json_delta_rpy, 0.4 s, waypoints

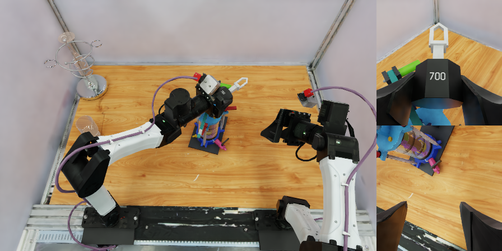R 227 -246 245, 65 47 -60, 19 -86 -47, 70. L 348 -91 284, 60 -80 3, -80 -60 -2, 52. Camera -163 7 962, 50 3 -86, 2 -100 -2

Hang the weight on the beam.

{"right": {"position": {"x": 8.9, "y": 44.8, "z": 80.4}, "rotation": {"roll": 28.4, "pitch": -3.8, "yaw": 4.9}}, "left": {"position": {"x": -57.4, "y": -19.5, "z": 67.0}, "rotation": {"roll": -18.2, "pitch": -9.3, "yaw": 0.3}, "grip": 0.12}}
